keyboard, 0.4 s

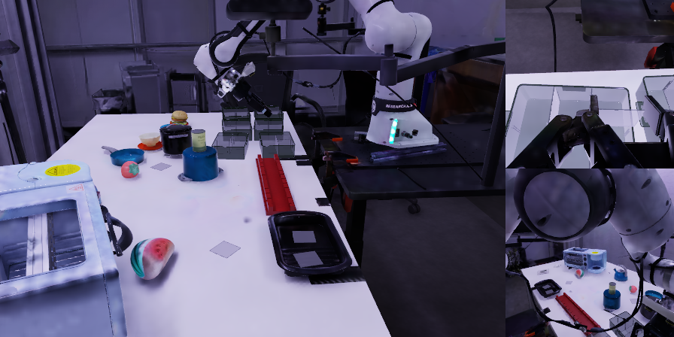R 59 425 1593, 77 64 -4, -2 -5 -100, 49. Camera 534, 0 38 92, 100 0 0

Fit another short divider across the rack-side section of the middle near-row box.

> f5 x14
